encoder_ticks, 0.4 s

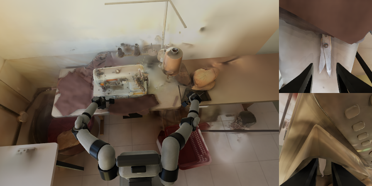R joints -40 29 -8 -34 -99 -33 -36, 538 -513 18, 29 -35 -89, 86 51 8, 20. L joints -54 40 -64 -66 -8 18 -62, 518 287 32, 2 1 -100, -100 -5 -2, 33. Camera -84 -18 1304, 49 -1 -87, -7 -100 -2
1589,2379,1961,1663,917,1671,1635,20,1436,2501,1323,1300,1953,2251,1347,33

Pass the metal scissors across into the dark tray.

1462,2351,1859,1837,952,1694,1702,20,1455,2476,1340,1341,1932,2231,1341,34
